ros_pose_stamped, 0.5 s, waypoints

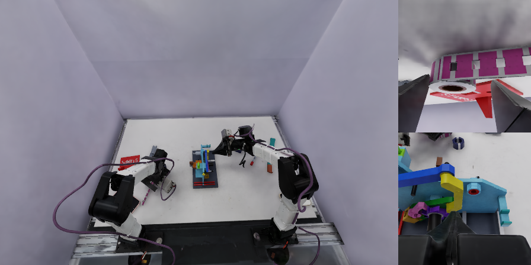R 379 -56 149, -1 98 -20, 100 1 -2, 0. L 312 304 26, 12 23 -97, -84 54 3, 78. Camera -55 41 878, 62 -2 -79, -4 -100 0
right_pose: {position: {x: 0.3793, y: -0.0561, z: 0.1487}, orientation: {x: -0.549, y: -0.545, z: -0.441, w: 0.455}}
right_gripper: {position: 0.0000}
left_pose: {position: {x: 0.3119, y: 0.3044, z: 0.0262}, orientation: {x: -0.472, y: 0.872, z: 0.073, w: 0.108}}
left_gripper: {position: 0.0776}

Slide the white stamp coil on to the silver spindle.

right_pose: {position: {x: 0.3787, y: -0.0561, z: 0.1487}, orientation: {x: -0.553, y: -0.543, z: -0.438, w: 0.455}}
left_pose: {position: {x: 0.3170, y: 0.3014, z: 0.0252}, orientation: {x: -0.472, y: 0.872, z: 0.059, w: 0.117}}
left_gripper: {position: 0.0771}
